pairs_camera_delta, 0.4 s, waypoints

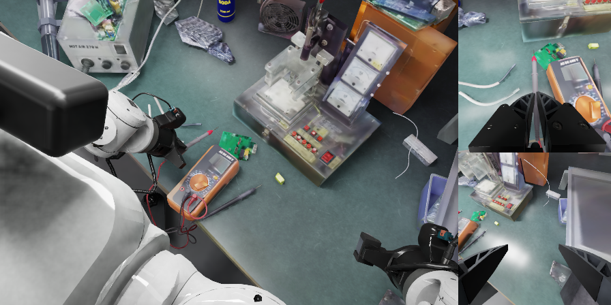R 280 166 668, 10 -15 98, 95 29 -6, 89. L -107 -11 910, 37 14 92, 61 71 -36, 10. Camera 860, 0 -48 -88

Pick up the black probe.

R: position x=-66 y=-49 z=+62 rotation rx=-11.7 ry=-6.5 rz=+9.8 grip=-72 | L: position x=+26 y=-28 z=-7 rotation rx=-4.2 ry=+2.2 rz=+16.0 grip=-10
